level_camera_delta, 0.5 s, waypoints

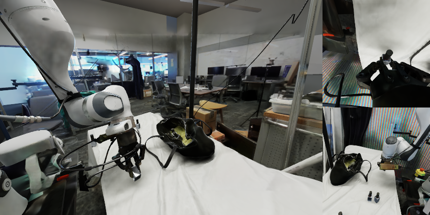R -119 373 349, 22 91 -35, 74 8 67, 27. Camera 435, -1 30 95, 100 4 0

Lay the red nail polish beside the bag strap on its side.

R504535480472514467473
